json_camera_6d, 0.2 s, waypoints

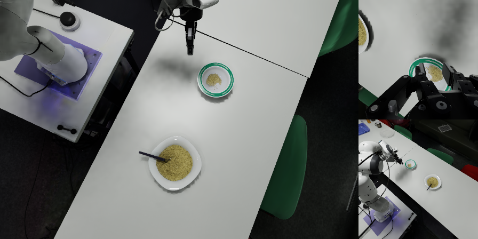R 44 -269 689, 4 60 80, 11 -80 59, 35. Camera 829, 0 -15 -99
{"arm": {"position": [0.044, -0.269, 0.689], "rotation": [-0.993, -0.064, 0.099, 0.110, -0.801, 0.588], "gripper": 0.035}}

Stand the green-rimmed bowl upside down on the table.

{"arm": {"position": [0.072, -0.278, 0.715], "rotation": [-0.996, -0.013, 0.089, 0.072, -0.706, 0.704], "gripper": 0.035}}
